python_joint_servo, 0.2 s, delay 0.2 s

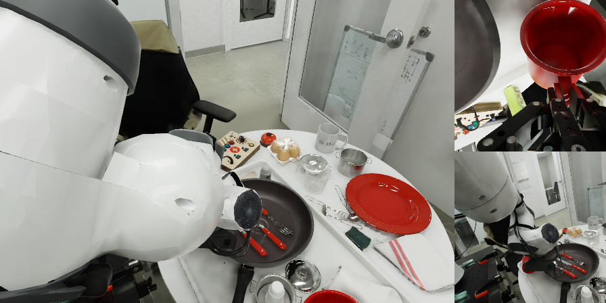R joints -69 67 40 -135 -9 156 -92, 377 75 121, -9 76 -65, -89 23 40, 13. Camera 213 -458 751, 37 68 -64, 88 -48 0
arm.servo_j([-1.208, 1.175, 0.704, -2.361, -0.165, 2.721, -1.612])
arm.gripper.move(0.013)

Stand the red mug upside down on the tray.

arm.servo_j([-1.185, 1.215, 0.684, -2.312, -0.184, 2.708, -1.630])
arm.gripper.move(0.000)
